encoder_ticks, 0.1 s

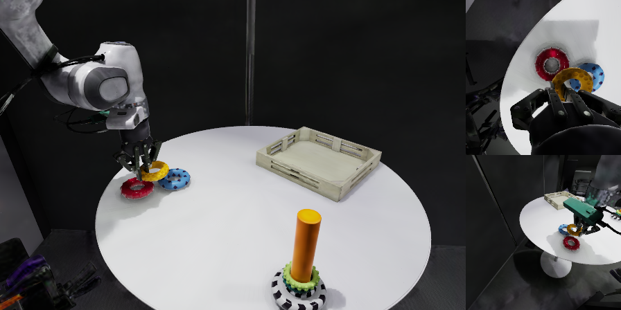R joints 33 24 -10 -128 8 152 108, 502 206 72, 1 -1 -100, 100 0 1, 19. Camera 187 -481 528, 61 63 -48, 72 -69 -1
2428,2321,1937,587,2140,3776,3281,19

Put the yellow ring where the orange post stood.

2391,2285,1924,530,2150,3791,3221,0
